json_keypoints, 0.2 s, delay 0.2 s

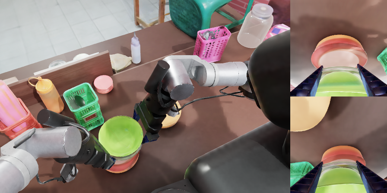R 343 112 72, 2 35 -94, -100 6 0, 78. L 328 238 73, 10 -35 -93, 96 29 0, 78. Camera 25 242 783, 52 -26 -81, -44 -90 0
{"right": {"points": [340.7, 69.3, 184.0, 392.0, 108.6, 71.7, 294.2, 114.7, 71.9]}, "left": {"points": [315.7, 279.5, 185.0, 375.1, 252.3, 73.0, 281.3, 223.5, 73.2]}}

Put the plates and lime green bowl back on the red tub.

{"right": {"points": [331.3, 95.4, 180.0, 381.9, 137.2, 68.4, 284.6, 142.1, 68.6]}, "left": {"points": [306.5, 296.7, 178.4, 365.9, 268.2, 67.0, 273.1, 238.6, 67.7]}}
